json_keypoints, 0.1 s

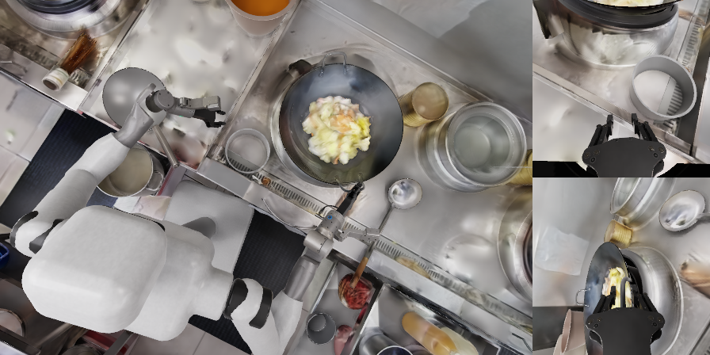R 375 -514 243, 84 -41 -35, -50 -32 -81, 29. L 479 30 117, 25 -69 -68, -93 -36 3, 34. Camera 207 -145 1181, 10 -6 -99, 33 -94 9
{"right": {"points": [273.6, -465.6, 285.4, 386.7, -506.4, 262.5, 362.6, -522.2, 223.2]}, "left": {"points": [449.6, 112.4, 198.4, 454.3, 19.9, 117.5, 504.6, 39.7, 115.8]}}

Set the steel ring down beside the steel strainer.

{"right": {"points": [278.9, -449.6, 279.4, 388.4, -502.1, 262.8, 363.0, -518.6, 223.0]}, "left": {"points": [452.8, 65.2, 192.2, 453.1, -25.7, 109.0, 505.6, -8.1, 108.5]}}
